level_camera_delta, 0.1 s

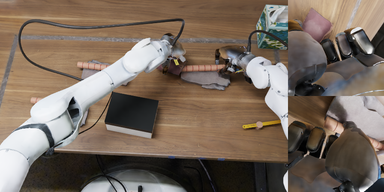R 275 1079 655, -21 98 2, -5 1 -100, 19, tips -18 -152 238, -19 -179 239, -3 -143 149, 20 -139 146, 38 -145 136. L 91 1072 666, -17 98 10, 52 0 86, 73, tips -28 122 243, -30 209 243, -4 148 149, 15 150 144, 34 154 132. Camera 1114, 0 90 44, 100 0 0

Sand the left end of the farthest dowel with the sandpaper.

R500502499499500500490 L538492473499502499487t500500500i500499500m500500500
